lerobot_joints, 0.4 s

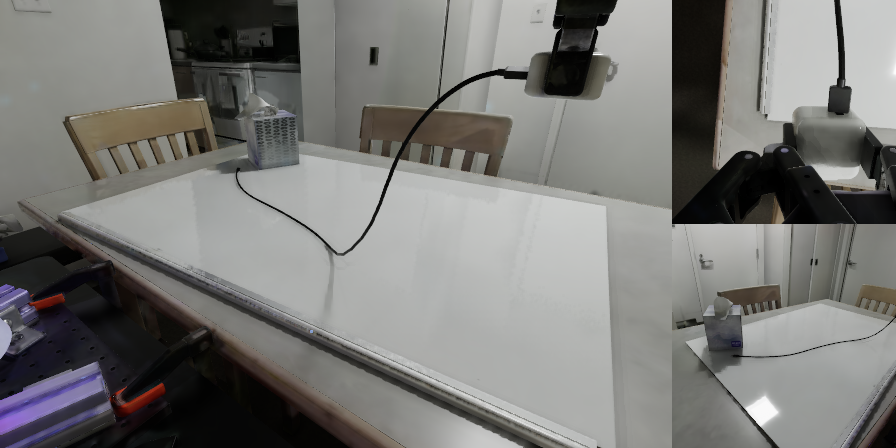R joints -4 -2 -44 -127 -2 126 33, 350 -391 280, 0 0 -100, 99 15 0, 46. Camera 35 -431 302, 72 54 -44, 60 -80 -1
{"j1.pos": -4.4, "j2.pos": -2.0, "j3.pos": -43.6, "j4.pos": -126.7, "j5.pos": -1.5, "j6.pos": 125.7, "j7.pos": 32.7, "grip.pos": 52}

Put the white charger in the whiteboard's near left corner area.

{"j1.pos": -4.4, "j2.pos": -12.4, "j3.pos": -38.4, "j4.pos": -138.0, "j5.pos": -9.9, "j6.pos": 128.4, "j7.pos": 47.1, "grip.pos": 6}
